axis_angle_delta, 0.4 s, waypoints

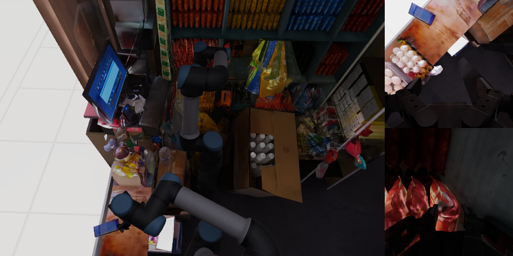R 19 -940 609, -37 -91 -21, -92 33 20, 36. L 337 237 658, 2 -1 -100, -65 -76 -1, 85. Camera 77 434 1805, 3 -51 -86, -100 -7 0

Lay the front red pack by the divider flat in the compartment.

right position: 0.2 0.2 0.0; rotation: -0.97 -0.20 0.15 0.3; gripper: 3.0
left position: 0.0 0.0 0.0
